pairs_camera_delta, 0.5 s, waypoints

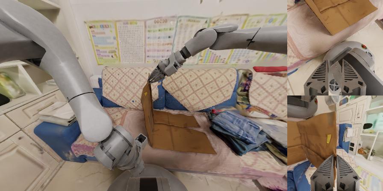R 41 -99 558, -65 43 62, -71 -64 -30, 9. L -27 377 442, 14 74 66, 80 32 -52, 59. Base. Camera 705, 0 -87 -50

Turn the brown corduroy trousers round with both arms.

R: position x=+60 y=+0 z=+0 rotation rx=+0.2 ry=+0.4 rz=-0.1 grip=-9 | L: position x=+1 y=+0 z=+1 rotation rx=-0.1 ry=-0.4 rz=+0.1 grip=+1 | base forward=+1 left=+25 turn_left=+2.7
